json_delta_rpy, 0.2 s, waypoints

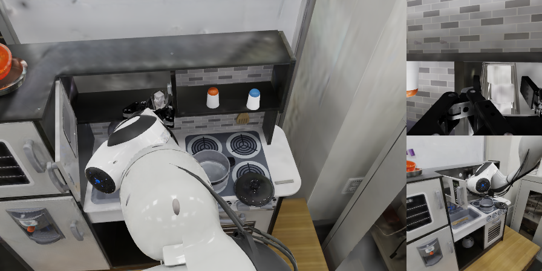R 841 -9 235, 88 -40 -26, 42 91 0, 53. Camera 142 0 858, 66 -13 -74, -18 -98 0

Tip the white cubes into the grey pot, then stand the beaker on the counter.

{"arm": {"position": {"x": -1.4, "y": 0.4, "z": 0.2}, "rotation": {"roll": -0.1, "pitch": 0.1, "yaw": -0.3}, "grip": 0.14}}
